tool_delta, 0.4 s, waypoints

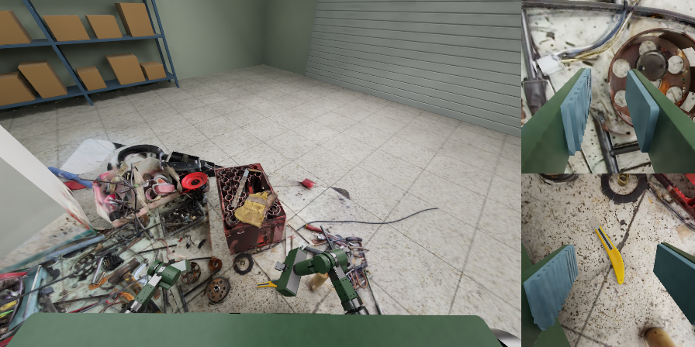R 80 814 252, -38 91 18, 42 0 91, 60. L -392 948 296, -9 97 24, 94 0 35, 26. Base. Camera 1007, 1 68 73, 100 -1 0

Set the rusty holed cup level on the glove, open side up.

R501500500500500500501 L491497513500500500499 B500500500
